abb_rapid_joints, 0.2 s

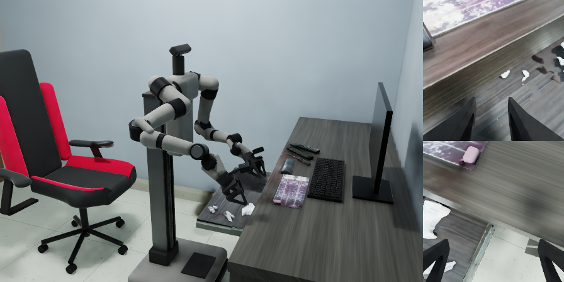R joints 28 79 33 -114 56 35 -28, 493 -427 167, 63 26 -73, 39 -92 0, 89. L joints 17 16 -34 -120 -5 38 -2, 487 -54 94, 71 -48 -51, -57 -82 -1, 32. Torso joints 700. Base. Camera 824 -1692 877, -32 88 -34, 94 34 0
T_ROB_R: MoveAbsJ [28.2,78.9,33.0,-113.9,55.9,35.4,-28.4], vmax, fine, tool0;
T_ROB_R: g_MoveTo 88.9;
T_ROB_L: MoveAbsJ [16.6,15.9,-33.7,-119.9,-4.9,37.8,-2.3], vmax, fine, tool0;
T_ROB_L: g_MoveTo 31.7;
Set_torso [700.4];
Set_base [0.0,0.0,0.0];

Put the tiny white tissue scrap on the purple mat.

T_ROB_R: MoveAbsJ [28.3,78.9,33.0,-113.9,55.9,35.4,-28.4], vmax, fine, tool0;
T_ROB_L: MoveAbsJ [18.0,12.8,-35.4,-114.1,-6.7,32.5,-1.2], vmax, fine, tool0;
T_ROB_L: g_MoveTo 32.7;
Set_base [0.0,-0.2,0.0];
